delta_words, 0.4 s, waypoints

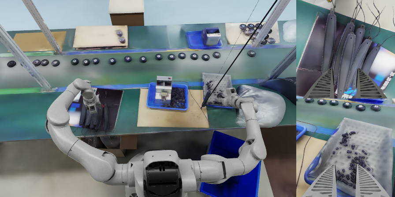R 545 1280 714, -17 79 59, 96 1 26, 55. L -429 1223 601, -14 98 10, -95 -10 -31, 64. Camera 1341, -2 87 49, 100 2 0

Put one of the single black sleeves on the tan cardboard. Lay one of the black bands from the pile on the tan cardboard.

R right 4 up 4 away 27 tipaway 1 ccw 1 open 1 L left 4 down 3 near 5 tipnear 2 cw 9 tipleft 1 close 5
